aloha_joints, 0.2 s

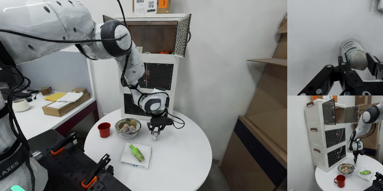R joints -2 70 -10 -86 21 153 -59, 628 -125 53, 0 0 -100, -56 83 0, 38. Camera 15 -368 625, 80 46 -39, 50 -86 2
[-0.033, 1.218, -0.173, -1.506, 0.363, 2.679, -1.022, 0.43]

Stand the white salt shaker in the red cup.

[-0.030, 1.205, -0.175, -1.522, 0.366, 2.681, -1.023, 0.00]
